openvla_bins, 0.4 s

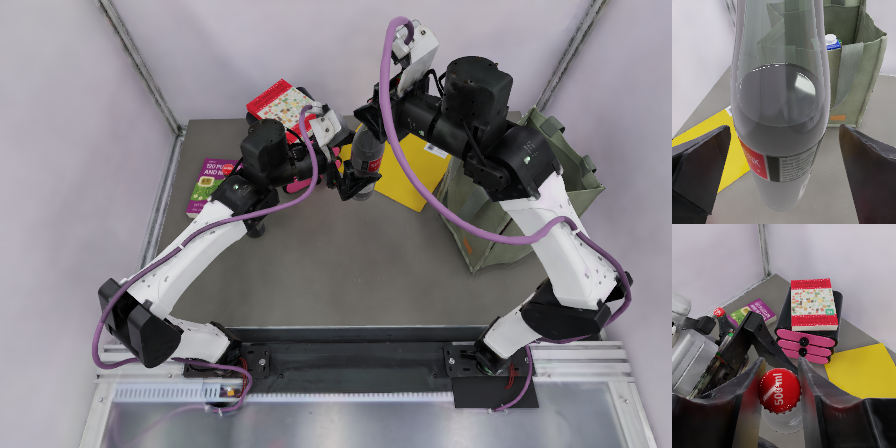R 48 -189 624, -70 -53 49, 71 -63 33, 27. L 56 -129 728, 93 -31 17, 36 86 -37, 85. Camera 959, -4 -49 -87

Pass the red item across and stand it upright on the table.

128 128 128 128 128 128 0 137 125 130 128 127 128 254
